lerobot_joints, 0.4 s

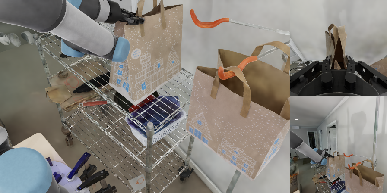R joints -156 -68 115 -195 -114 12, 599 302 249, 87 -6 -48, -5 -100 4, 40. Camera -5 -420 785, 47 52 -71, 74 -67 0
{"j1.pos": -156.2, "j2.pos": -68.4, "j3.pos": 115.3, "j4.pos": -195.2, "j5.pos": -113.9, "j6.pos": 11.9, "grip.pos": 47}

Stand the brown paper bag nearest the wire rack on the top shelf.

{"j1.pos": -155.6, "j2.pos": -67.0, "j3.pos": 115.2, "j4.pos": -196.0, "j5.pos": -114.5, "j6.pos": 12.2, "grip.pos": 1}
